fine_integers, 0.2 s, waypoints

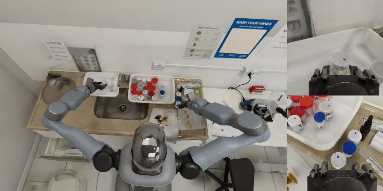R 487 -248 62, 43 25 -87, 50 -87 0, 49. L 660 397 27, 68 -28 -67, -38 -92 0, 50. Camera -110 22 1268, 48 2 -88, 6 -100 1
48742,-24843,6166,-28132,-7515,-7489,4941,66032,39743,2659,26820,-5285,11882,4964

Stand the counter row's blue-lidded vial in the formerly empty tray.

49235,-25925,9697,-28900,-5581,-7670,4951,62761,41066,6096,26823,-5287,11829,5000
